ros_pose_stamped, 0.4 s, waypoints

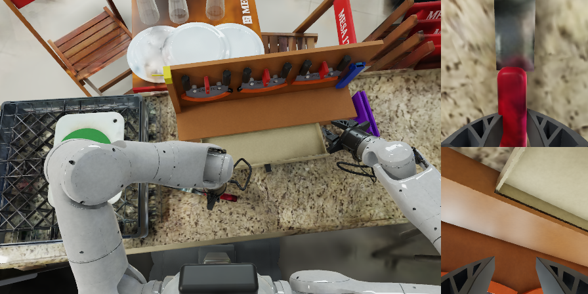R 472 -359 147, 66 33 -67, -55 82 -14, 34. L 269 2 25, -14 -6 -99, 97 -21 -12, 25. Camera 137 4 974, 30 -1 -95, 0 -100 1
right_pose: {position: {x: 0.4721, y: -0.3593, z: 0.1471}, orientation: {x: -0.294, y: 0.866, z: 0.054, w: 0.402}}
right_gripper: {position: 0.0344}
left_pose: {position: {x: 0.2692, y: 0.0018, z: 0.0248}, orientation: {x: -0.775, y: -0.628, z: 0.073, w: 0.021}}
left_gripper: {position: 0.0251}

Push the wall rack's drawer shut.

right_pose: {position: {x: 0.3863, y: -0.2831, z: 0.1070}, orientation: {x: -0.546, y: 0.774, z: -0.046, w: 0.318}}
right_gripper: {position: 0.0160}
left_pose: {position: {x: 0.2679, y: 0.0003, z: 0.0190}, orientation: {x: -0.774, y: -0.628, z: 0.073, w: 0.021}}
left_gripper: {position: 0.0000}
